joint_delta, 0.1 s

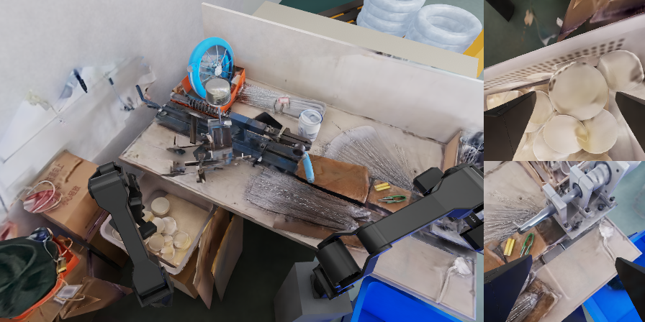R joints -69 71 81 -69 0 -1, 105 -498 253, 19 -49 -85, -93 -37 1, 86. L joints 22 137 64 -27 -18 -117, 258 393 -160, -27 22 -94, 67 74 -2, 86. Camera -158 18 891, 56 -3 -83, -5 -100 1

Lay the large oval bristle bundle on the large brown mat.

R500500501499500500501 L491575535547504486501
